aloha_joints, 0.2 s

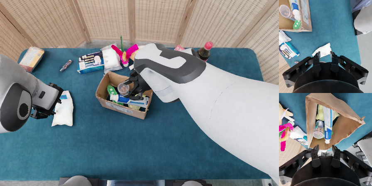R joints 0 4 25 -140 68 139 11, 430 53 186, -3 68 -73, -100 -5 -1, 50. L joints 4 -31 10 -162 7 132 70, 330 328 216, 0 -1 -100, -96 29 -1, 38. Camera 157 -7 858, 36 1 -93, 4 -100 1
[0.067, -0.544, 0.180, -2.835, 0.115, 2.297, 1.223, 0.45, -0.006, 0.064, 0.437, -2.439, 1.184, 2.425, 0.195, 0.59]

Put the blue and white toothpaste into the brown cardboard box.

[0.067, -0.544, 0.180, -2.835, 0.115, 2.297, 1.223, 0.45, 0.028, -0.031, 0.451, -2.444, 0.919, 2.453, 0.494, 0.59]
